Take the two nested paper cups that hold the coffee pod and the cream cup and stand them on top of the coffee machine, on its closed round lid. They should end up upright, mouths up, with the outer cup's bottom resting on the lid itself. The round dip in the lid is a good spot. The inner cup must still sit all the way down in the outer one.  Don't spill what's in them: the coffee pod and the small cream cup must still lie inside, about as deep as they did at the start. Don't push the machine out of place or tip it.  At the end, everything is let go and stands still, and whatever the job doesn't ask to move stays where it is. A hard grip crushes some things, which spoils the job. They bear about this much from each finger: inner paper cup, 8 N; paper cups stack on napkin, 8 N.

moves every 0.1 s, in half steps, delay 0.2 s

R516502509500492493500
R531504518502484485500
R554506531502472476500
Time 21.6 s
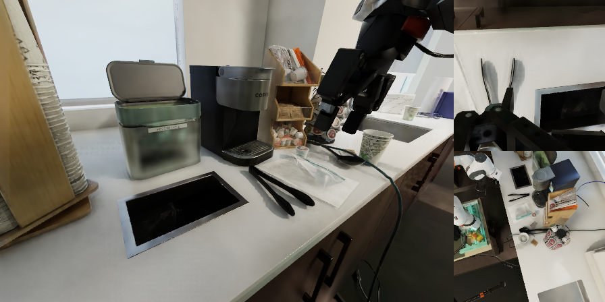C524 R543527322478598499417481448088e651437251

R568504542502466469500
R574502552502460464500
R574502555502458462500
R573502557500458461500
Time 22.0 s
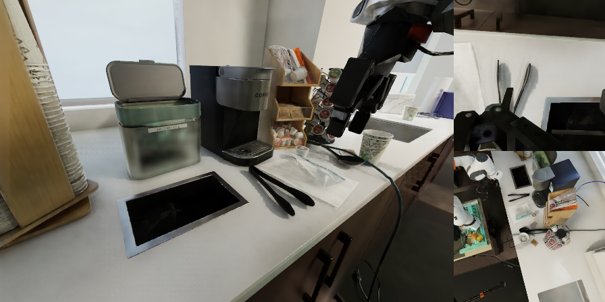C524 R551529325488599500422491438088e650437251

R573504557500458461500
R572504559500458461500
R572504559500458461500
R572504559500458461500
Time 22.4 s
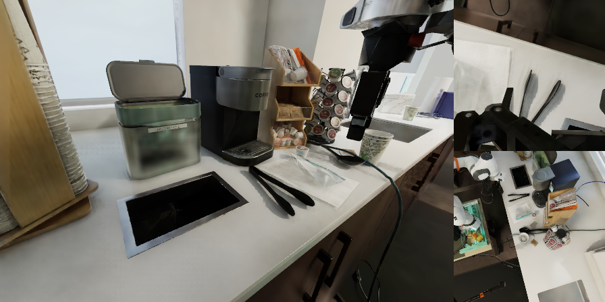C524 R562530332506600502436506423088e647435254

R574504560500458461500
R574504560501458459500
R574504560501458459500
R574504560501458459500
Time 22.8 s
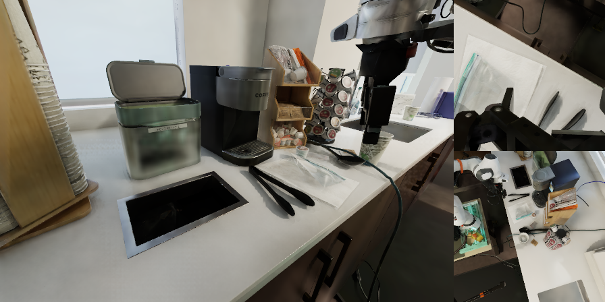C524 R572532339524597507456517412088e644434258

R574506560500458461500
R574508560500460461500
R575510558500460461500
R576512556501460459500
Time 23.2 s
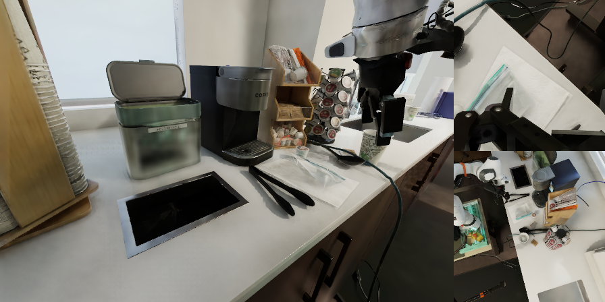C524 R583534347539591516479526406088e641434260

R575514558503458460500
R572516559502458462500
R570518559502458462500
R566522562502458464500
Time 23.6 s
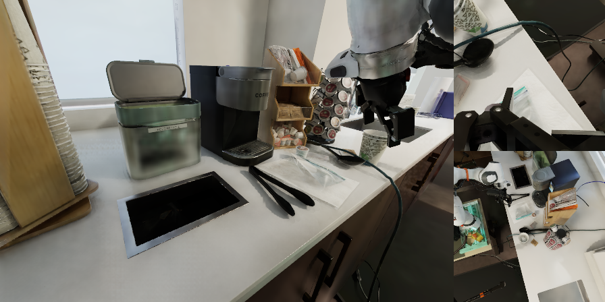C524 R594536355552581526504529404088e639433262

R563524562502458464500
R560528563501456466500
R560528563501456466500
R558530564501458466500
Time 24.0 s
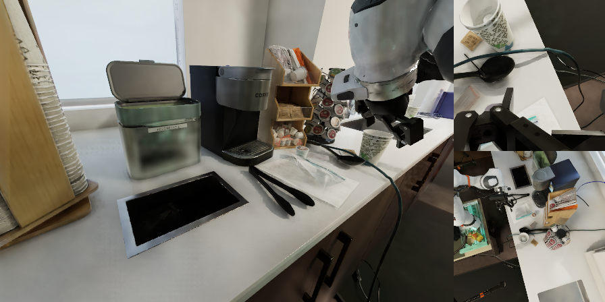C524 R604539363561569539529527408088e637433263

R558532564501458466500
R553534564500458465500
R553538564500458465500
R551540563500458465500
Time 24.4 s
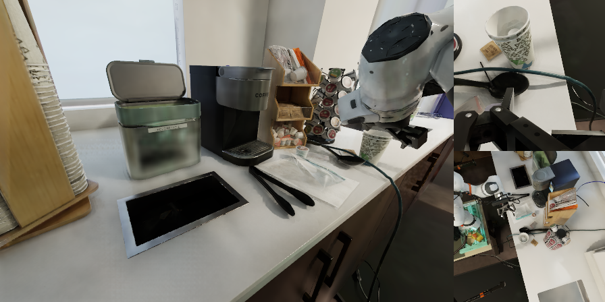C524 R613542372562557554552522417088e636433266

R547542562500460468500
R532534544499472478500
R525534540501476482500
R519528539502478485500
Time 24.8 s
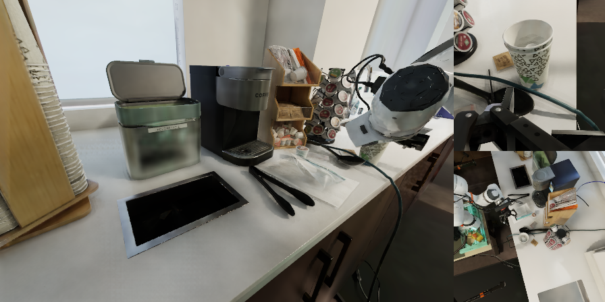C524 R621547380559544567571510430088e633432271

R519528539502478485500
R518526529501484491500
R515524525500490496500
R512522523501494498500
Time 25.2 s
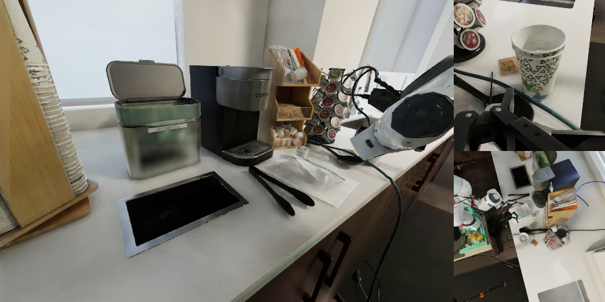C524 R624550385555538574579502439088e631433276

R512518523
R511518525502496501500
R510516527
R509516528502496501500
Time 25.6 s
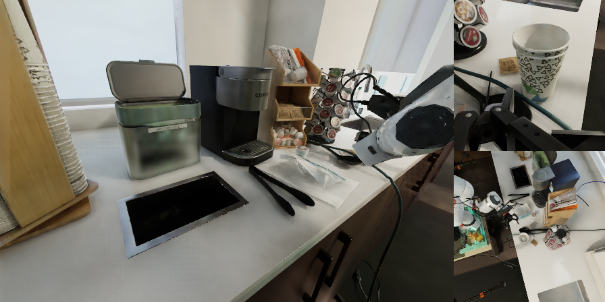C524 R626553387554536576582500442088e630433279

R507514527
R505512524
R502510520
R502508517
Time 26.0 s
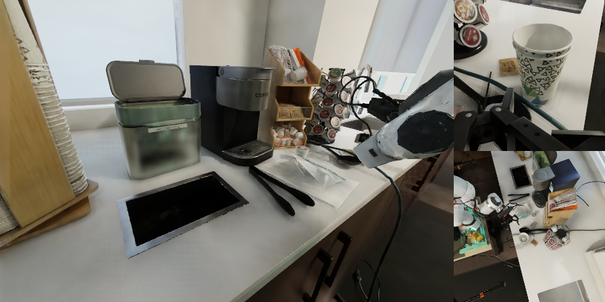C524 R627554389553536577583499444088e629433281

R501506514
R501504514
R501504514
R502504513
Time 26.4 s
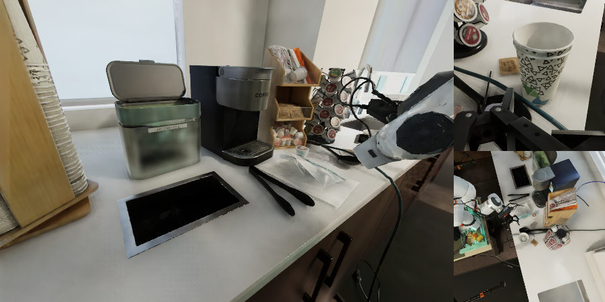C524 R627554389553535577583499444088e629433282

R501506510
R500504504
hold
hold
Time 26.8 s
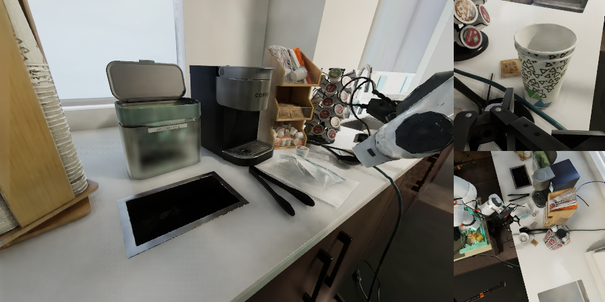C524 R628555391553536577583500444088e629433283

hold
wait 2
R510512522
R521524547
R537536568
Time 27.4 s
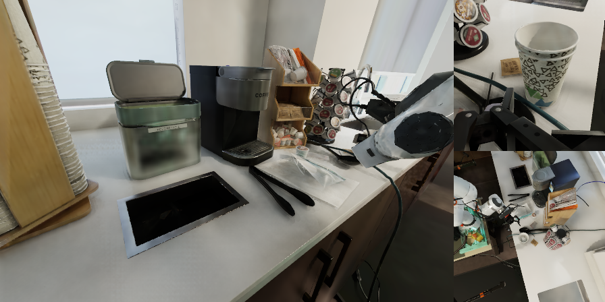C524 R628555391552536577583500444088e628434285

R546548580
R536544565
R532542560
R526536555
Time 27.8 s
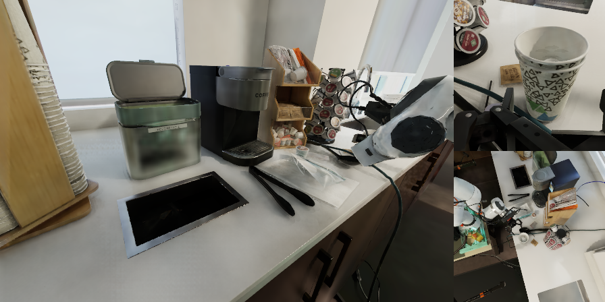C524 R633558399552535578583501444088e628435291

R525530549
R520522542
R518520533
R514516527
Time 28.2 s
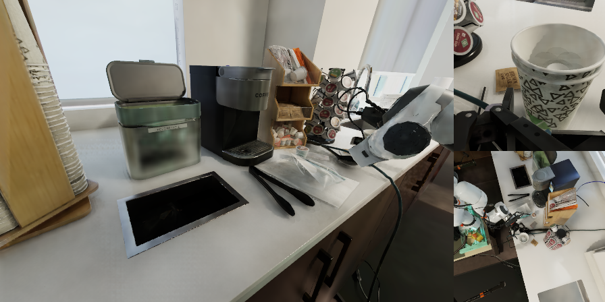C524 R638563407552536577583500444088e626438300

R514512524
R511510520
R510508518
R509508517
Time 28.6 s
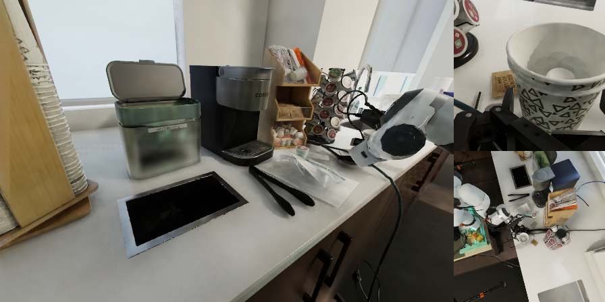C524 R641565410553536577583500444088e626440304

R509508517
R507508516
R505506512
R500504507
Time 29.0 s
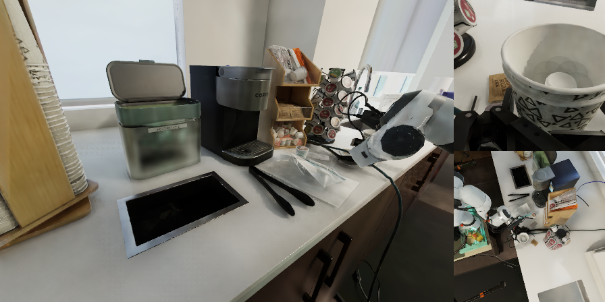C524 R643566412553536577583500444088e626440306

R497502505
R495500504
R495500504
R495498504
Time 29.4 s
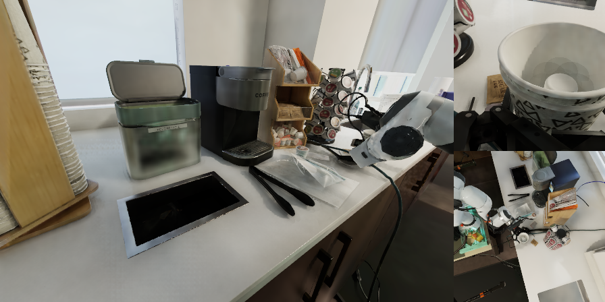C524 R644567413553536577583500444088e626441307

R496500502
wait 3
R498500499500500500493
R498500499500500500493
R498498499500500500495
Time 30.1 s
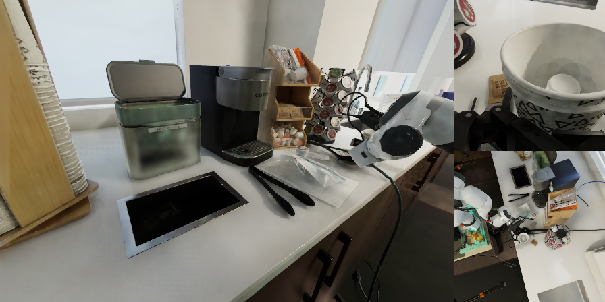C524 R643567414552536577583500444087e626441307

R498498499
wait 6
R502486497
R505474491
R505458491
R506444490
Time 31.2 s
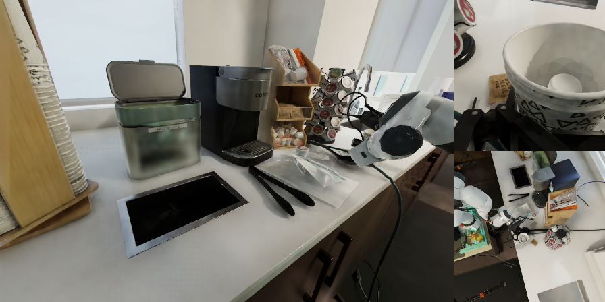C524 R643567414552536577583500444081e626441307

R504424486
R505410480
R488390470
R472376461
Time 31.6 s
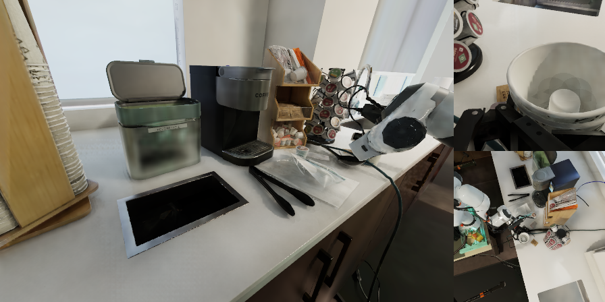C524 R642561415551536578583502445081e628439302

R446366450
R423364441
R408368435498494496500
R404376430497488494500
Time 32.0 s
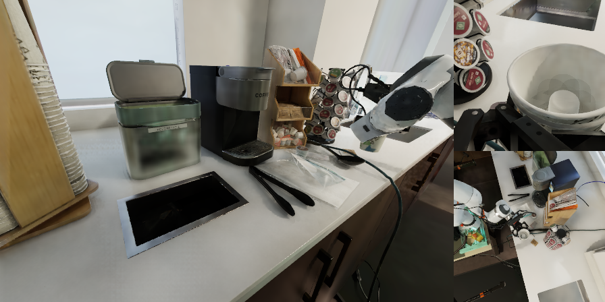C524 R636544414552536578583502444081e631435289

R405382428497480494500
R407388429497476494500
R405394428498472496500
R404398430498472496500
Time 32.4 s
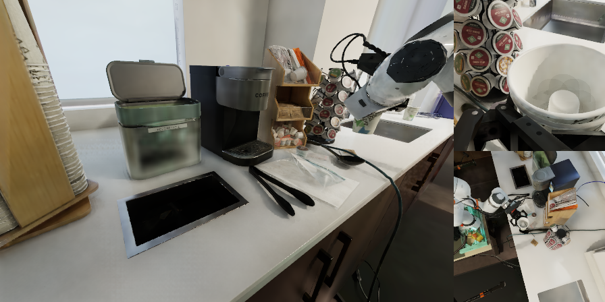C524 R618526407545536582587502451081e634433272

R402400429498472496500
R399404432497472494500
R398408433497470494500
R397410435497470494500
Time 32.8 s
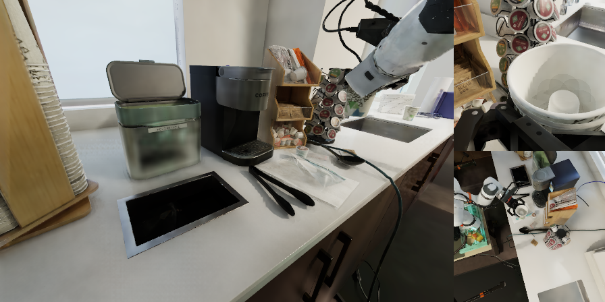C524 R601510400532536588594503465081e640434258

R396410439499470495500
R393408445498470496500
R390408447498470496500
R389410449498472496500
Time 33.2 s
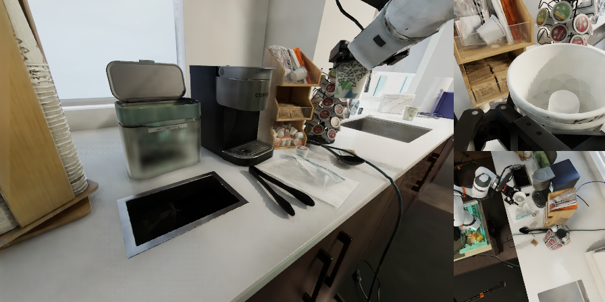C524 R583496391516535592598502482081e646437249

R395414455497472494500
R400420458497474494500
R415430467497478494500
R427440471497480494500
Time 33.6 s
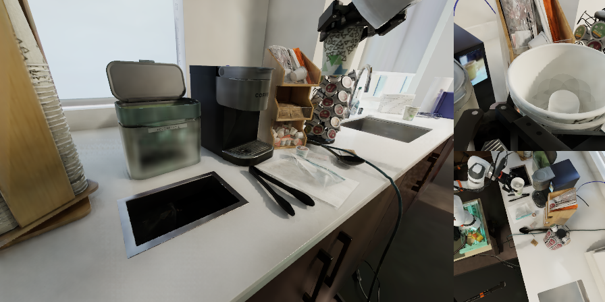C524 R565482383501535594600503498081e650438247

R455464483496488495500
R476484493496494495500
R493500500496498495500
R499506502496500495500
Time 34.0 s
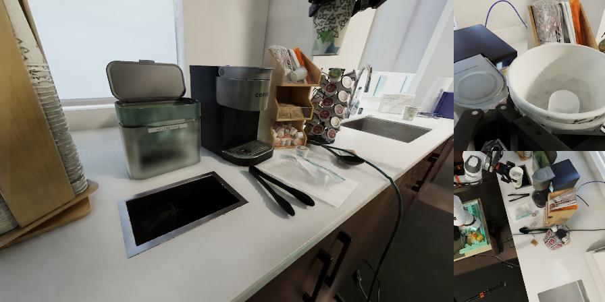C524 R554473379492534594600502507081e652438248

R499508502496500495500
R499508502496500495500
R499506502
R499504502
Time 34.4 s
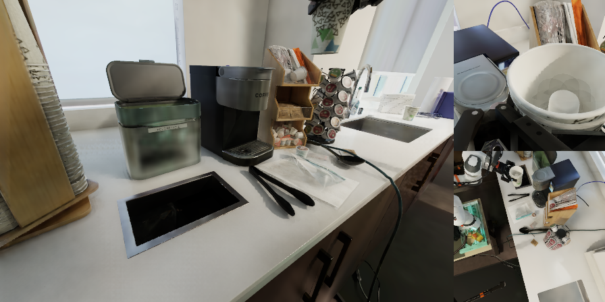C524 R554472379492534594600502508081e652438248

hold
hold
hold
hold
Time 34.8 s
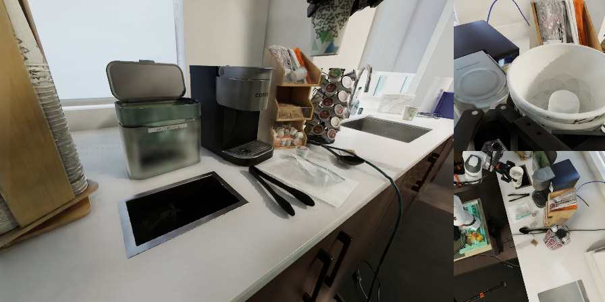C524 R554473379492536593600500509081e651438248

hold
R503498502
R503498502
R503498502
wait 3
R484500516500496500500
R467500532500492500500
R446500552500488500500
R430502568500482500500
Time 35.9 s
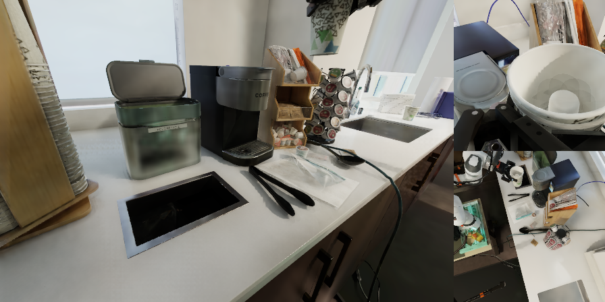C524 R553473380492536593600500508081e650437249

R436502562501482498500
R432502569500482500500
R428502571502480501500
R425498572502478501500
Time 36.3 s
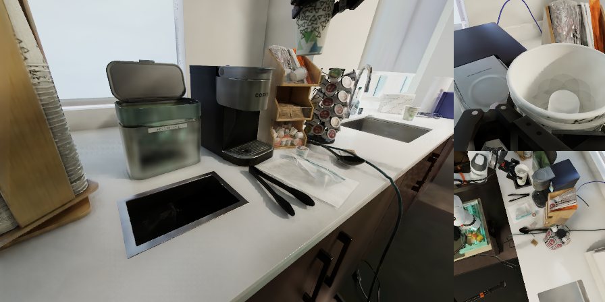C524 R546473386488537592599500513081e644435256

R422500577502478501500
R420500578502476501500
R417500579502476501500
R414502580502478501500
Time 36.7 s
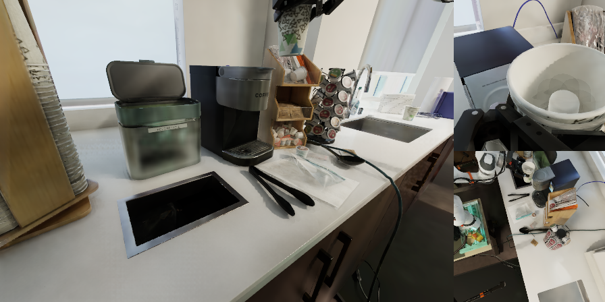C524 R537473396480537591598500521081e637433265

R414504580503480499500
R417504574503482499500
R424520567504486500500
R437532556504490500500
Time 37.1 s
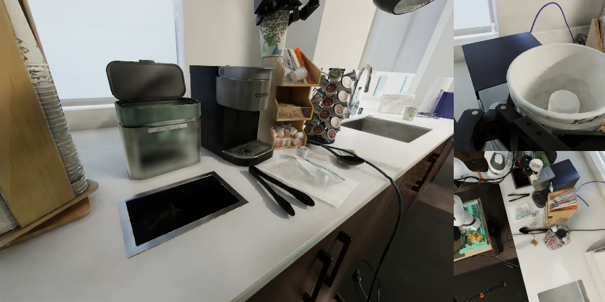C524 R526474406474538589596501528081e629433277

R450534542503492502500
R465536524502492504500
R476532509502494504500
R487528499502494504500
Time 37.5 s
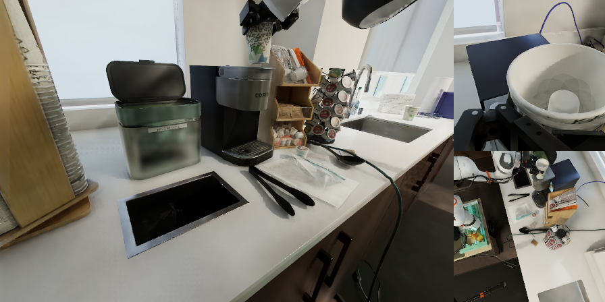C524 R519479414472538588595499531081e623434286

R491524495502494504500
R493520492501494505500
R494520490501494505500
R496522486500494504500
